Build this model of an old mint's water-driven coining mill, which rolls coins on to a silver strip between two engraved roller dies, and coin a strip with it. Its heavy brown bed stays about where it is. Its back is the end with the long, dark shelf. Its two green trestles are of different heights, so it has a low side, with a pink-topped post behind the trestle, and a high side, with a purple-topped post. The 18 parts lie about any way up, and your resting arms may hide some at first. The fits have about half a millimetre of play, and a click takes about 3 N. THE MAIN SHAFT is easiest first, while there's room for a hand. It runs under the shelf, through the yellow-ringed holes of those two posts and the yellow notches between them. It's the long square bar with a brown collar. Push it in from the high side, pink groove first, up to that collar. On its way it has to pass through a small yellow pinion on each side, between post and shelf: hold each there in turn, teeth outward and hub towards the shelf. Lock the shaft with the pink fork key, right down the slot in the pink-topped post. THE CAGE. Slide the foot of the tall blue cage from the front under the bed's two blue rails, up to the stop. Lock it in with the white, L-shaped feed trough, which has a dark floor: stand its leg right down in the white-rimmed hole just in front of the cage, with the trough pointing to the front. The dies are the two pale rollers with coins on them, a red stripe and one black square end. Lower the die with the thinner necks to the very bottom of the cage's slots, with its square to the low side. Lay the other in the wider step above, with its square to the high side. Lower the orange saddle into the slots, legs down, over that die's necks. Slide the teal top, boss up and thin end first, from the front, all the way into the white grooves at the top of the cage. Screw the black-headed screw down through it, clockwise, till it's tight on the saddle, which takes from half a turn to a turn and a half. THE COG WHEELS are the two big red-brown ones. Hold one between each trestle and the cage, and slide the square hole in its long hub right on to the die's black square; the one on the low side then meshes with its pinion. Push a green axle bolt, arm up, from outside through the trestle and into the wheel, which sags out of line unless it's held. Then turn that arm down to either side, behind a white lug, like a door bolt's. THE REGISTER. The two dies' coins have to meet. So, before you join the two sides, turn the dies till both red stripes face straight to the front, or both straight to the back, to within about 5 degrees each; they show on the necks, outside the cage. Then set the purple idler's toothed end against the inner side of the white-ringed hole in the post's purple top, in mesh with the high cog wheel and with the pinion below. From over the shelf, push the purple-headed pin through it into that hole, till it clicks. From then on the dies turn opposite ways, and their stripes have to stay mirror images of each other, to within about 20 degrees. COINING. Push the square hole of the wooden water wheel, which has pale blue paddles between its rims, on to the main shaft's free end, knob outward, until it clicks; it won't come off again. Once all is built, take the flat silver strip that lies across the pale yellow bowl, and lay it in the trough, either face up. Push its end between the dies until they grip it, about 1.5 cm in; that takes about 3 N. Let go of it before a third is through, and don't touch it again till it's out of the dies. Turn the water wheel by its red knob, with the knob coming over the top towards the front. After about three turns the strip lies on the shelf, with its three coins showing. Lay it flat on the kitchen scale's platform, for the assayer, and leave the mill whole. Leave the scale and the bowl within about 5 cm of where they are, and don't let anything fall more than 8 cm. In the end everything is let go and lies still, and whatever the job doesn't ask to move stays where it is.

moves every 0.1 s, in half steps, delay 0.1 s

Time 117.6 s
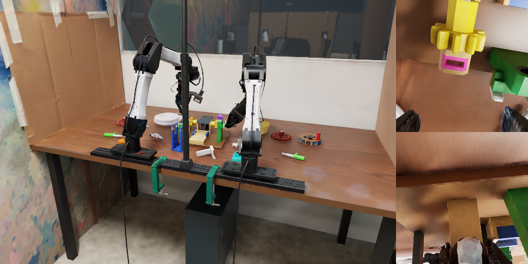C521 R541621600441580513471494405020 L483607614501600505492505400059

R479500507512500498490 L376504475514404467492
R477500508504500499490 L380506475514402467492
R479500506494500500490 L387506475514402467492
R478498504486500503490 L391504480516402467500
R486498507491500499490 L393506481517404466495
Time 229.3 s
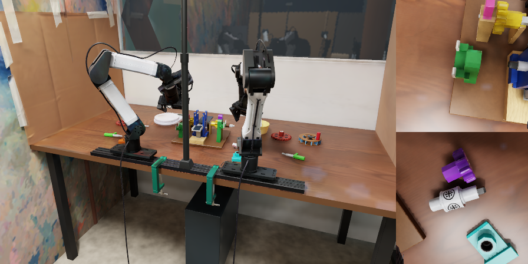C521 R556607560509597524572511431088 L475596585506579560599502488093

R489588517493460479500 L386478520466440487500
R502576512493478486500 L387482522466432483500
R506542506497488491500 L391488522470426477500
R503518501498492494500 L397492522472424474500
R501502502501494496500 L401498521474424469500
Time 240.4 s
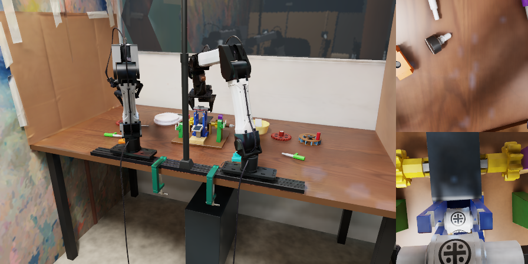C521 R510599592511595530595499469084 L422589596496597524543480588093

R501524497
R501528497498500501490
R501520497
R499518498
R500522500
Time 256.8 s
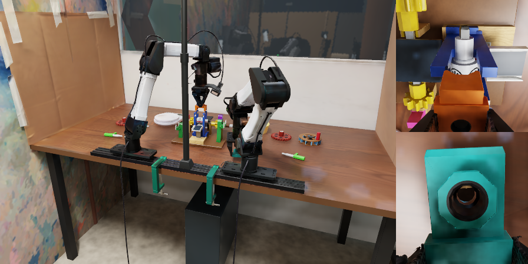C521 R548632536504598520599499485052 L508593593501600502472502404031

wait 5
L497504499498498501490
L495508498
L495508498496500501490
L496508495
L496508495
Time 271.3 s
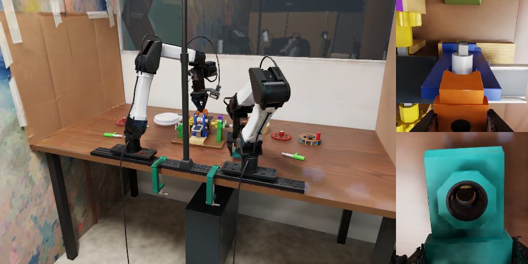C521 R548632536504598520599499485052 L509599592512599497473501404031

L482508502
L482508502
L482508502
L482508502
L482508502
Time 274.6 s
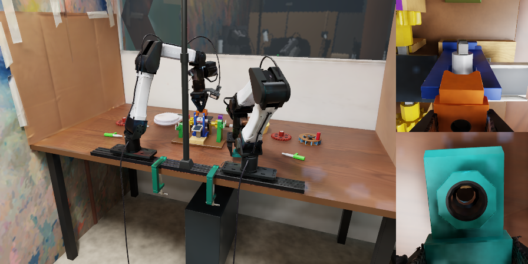C521 R548632536504598520599499485052 L509599592511599498473501404031

L485504501497498497490
L487502500
L489500500497500499490
L489498500
L491498499
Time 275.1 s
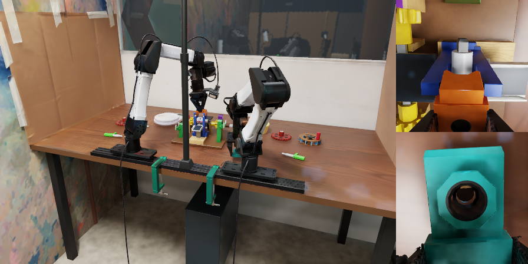C521 R548632536504598520599499485052 L508599592514599496474500404031

L492498501499500498490
L490498502
L487498500
L494490502
L495490504
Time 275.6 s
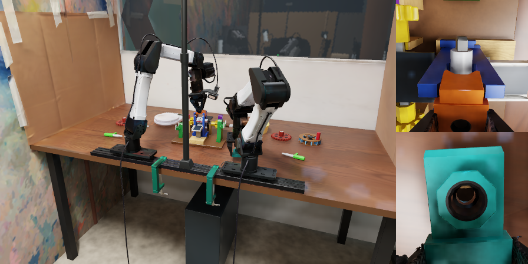C521 R548632536504598520599499485052 L507600592513599495473499404031

L495490504
L495490504
L495490504
L495490504
L498492501502502499490
L501496497503502503490
L501498497504502505490
L501500497505502507490
L500500500505502507490
L497502499505502509490
L497502499503500509490
L497502499505500509490
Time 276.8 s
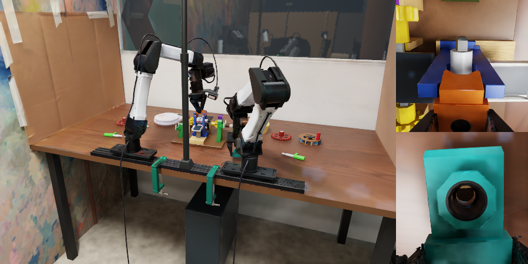C521 R548632536504598520599499485052 L507600592514599495473499404032

L498502501505502509490
L497502499503502509490
L497502499503502508490
L498502501503502508490
L498502501503500508490
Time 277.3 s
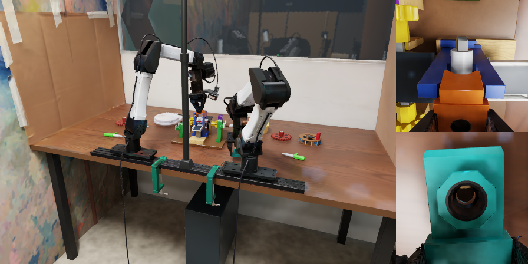C521 R548632536504598520599499485052 L507600592513599496473500404032

hold
hold
hold
hold
hold
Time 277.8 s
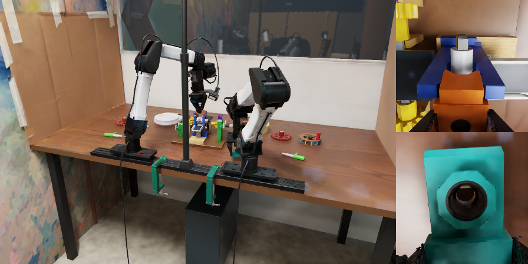C521 R548632536504598520599499485052 L507600592510599497473500404032

L502502499501500502490
L504504499501500504490
L504504499502500506490
L504504499500500506490
L504504499500500506490
L504504499502500506490
L502504499502500506490
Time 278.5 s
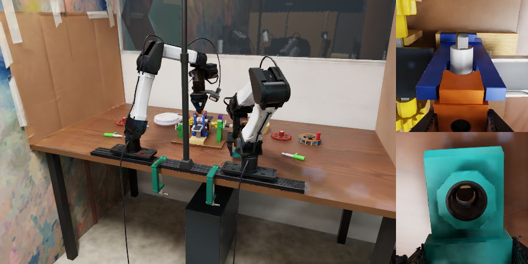C521 R548632536504598520599499485052 L507601592505600499473500404032

L500504500
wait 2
L500508500
L499514498499500503490
L499518498
L499522498
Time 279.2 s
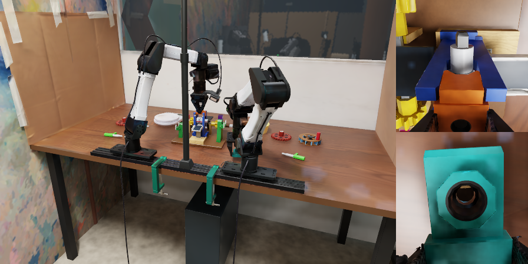C521 R548632536504598520599499486052 L507601592503600500473501404032

L500524500
L500524500
L500520500
L502518499
L500516500
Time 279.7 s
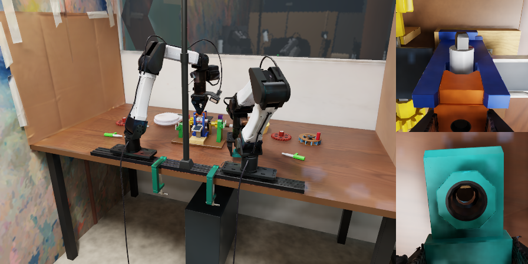C521 R548632536504598520599499486052 L507602592502600499472500404032

L500514500
L500514500
L500514500
L500512500
L500508500
hold
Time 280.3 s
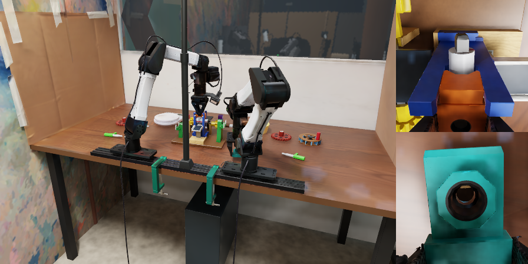C521 R548632536504598520599499486052 L507604592502600499472500404032

hold
hold
L500500500499500498516
L502500499499500498516
L502498499499500498514
L503496501
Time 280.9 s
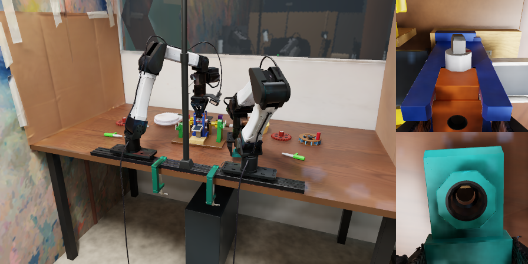C521 R548632536504598520599499486052 L507605592502600498472499404046

L503496501
L503496501
L503480503
L503464501
L503450501
L506444504
L512456509504498494500
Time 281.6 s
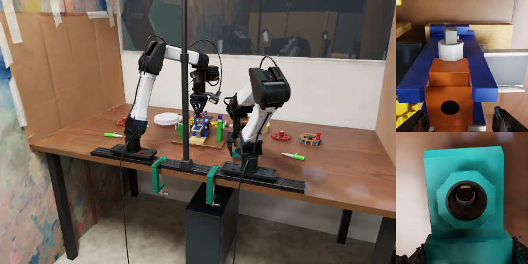C521 R548632536504598520599499486052 L505601591499600497472497404047

L516468509505498492500
L517476507505500490500
L518480504503500490500
L518480502503500490500
L518480502503500490500
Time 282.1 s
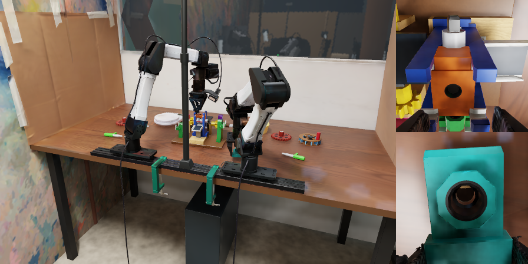C521 R548632536504598520599499486052 L504599592498600499472498404047

L518480502501500491500
L515484499499500492500
L509490497498500494500
L504498494
L502498495
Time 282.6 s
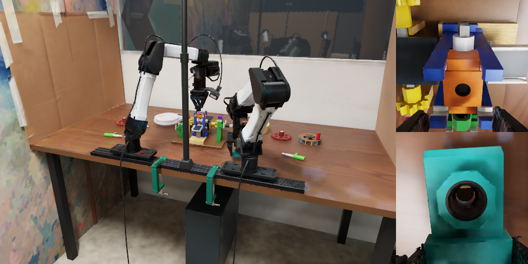C521 R548632536504598520599499486052 L506597593501600500472500404047

L502498495
hold
hold
hold
hold
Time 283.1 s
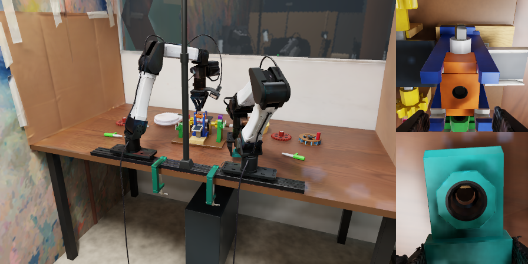C521 R548632536504598520599499486052 L507597592502600499472499404047

R474482510498492501490 L494468502502496499500
R447464519498486501490 L490438502
R417436536503486501490 L472436504504488492500
R400416553507490502490 L453450506504480488500
R395410557509500501490 L412480498503466486500
R395408557509508501490 L382506485501456485500
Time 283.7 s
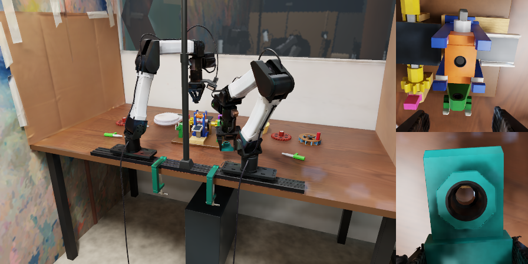C521 R534624538501599516600499501052 L501587593505600500479501402047

R394410555509518501490 L368530482499446485500
R394410555509522501490 L368544482499440485500
R393412558511528500490 L371552479499434485505
R394414560511532502490 L371556479498430484505
R407430567511538502490 L371554479500424483500
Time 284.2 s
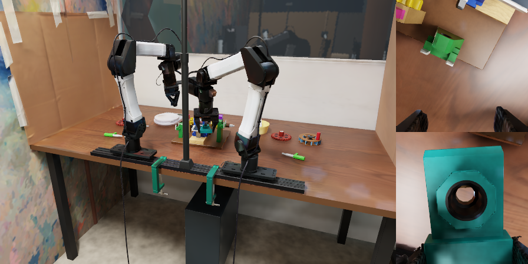C521 R511607547502598517600498498052 L473591590516598508519505402050

R422444573511540502490 L372556480500418483500
R458474583511542500490 L378556480503414484500
R483496589511540500490 L382554481503412484500
R506512583508530499490 L387554481503410484505
R518516579506520498490 L389554483505410483505
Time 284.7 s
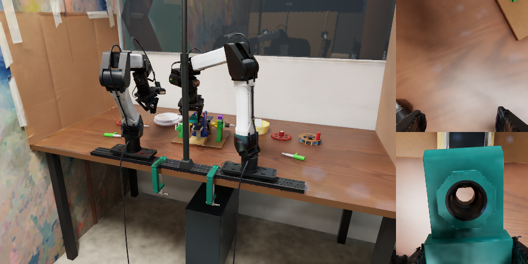C521 R499602560506598519597499477052 L445600588517595525573505432052

R512504557506510500490 L392558484505410485500
R505494538506504500490 L393562486508412487500
R499488526508500499490 L402578493506422487500
R498488524508500499490 L412592498504434488500
R497488522506500500490 L448592502500460487500
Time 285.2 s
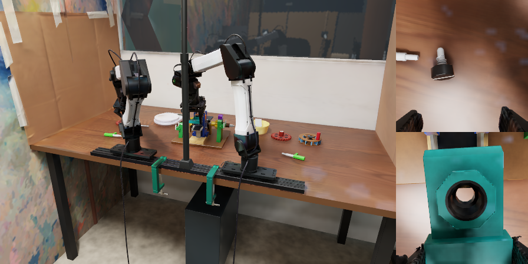C521 R501604565507598518596498471052 L420609589502590543599504489056

R497488522506500500490 L479590501495480487500
R500492519 L501564496494494489500
R502498512 L509542488493496492500
R502500506 L507524489496498495500
L507522489
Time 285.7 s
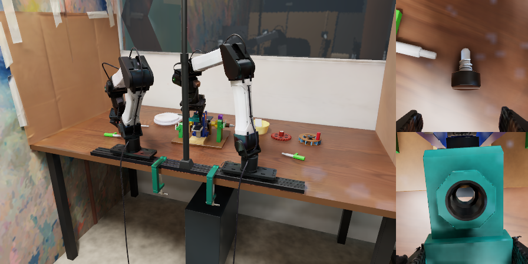C521 R500603568507598521596499471052 L414619590500590543600499502056

L507522489
L506522487
L505516490
L502510495
L499504498
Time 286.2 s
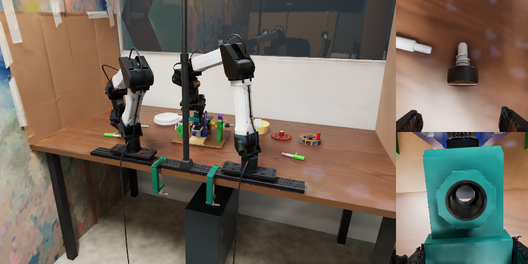C521 R501603568507598521596499471052 L415621589501591542600498502056

hold
hold
hold
hold
R501500502502502499508
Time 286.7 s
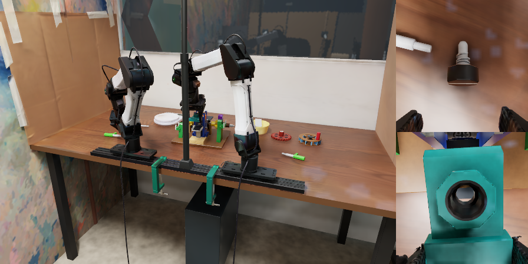C521 R501603568507598521596499471052 L415622589501591542600497502056

R500500506
R502500506502504499500
R502500506504506499500
R503500503
hold
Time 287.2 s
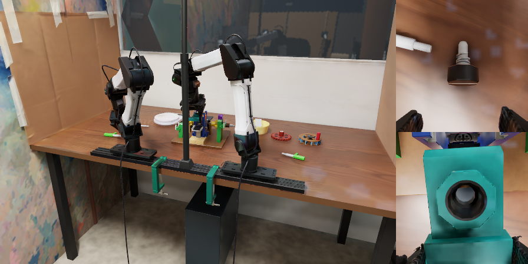C521 R500603569508597522596499471052 L415622589501591542600497502056

hold
hold
R502502506
R502502510
R503502514
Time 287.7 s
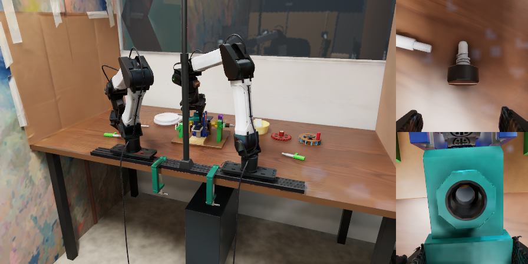C521 R501603570508597523595499469052 L415622589501591542600497502056

R505500513
R505498513
R503498514
R502498512
R503498509
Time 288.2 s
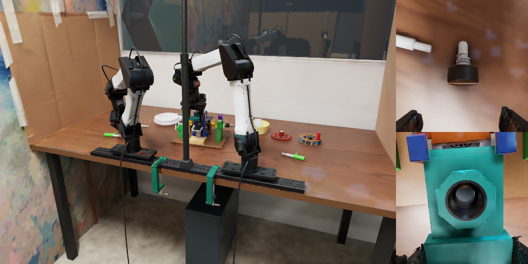C521 R501603572509597523594499467052 L415622589501591542600497502056

R502498506
R501498504
R501498504
R501498504
hold
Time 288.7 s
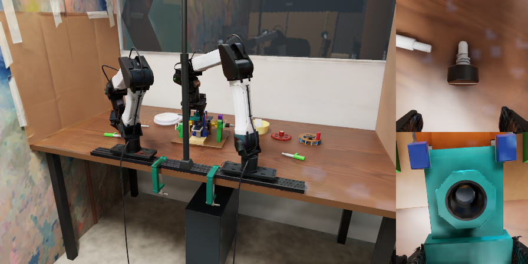C521 R502603573509597523595499467052 L415622589501591542600497502056

hold
hold
hold
hold
R500498506
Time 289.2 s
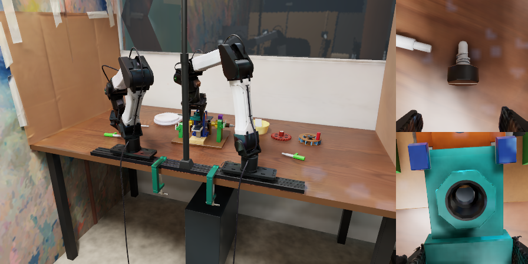C521 R502603573509597523595499468052 L415622589501591542600497502056

R503498514498500501500
R504498518
R506498517
R505498513496498501500
R505498513
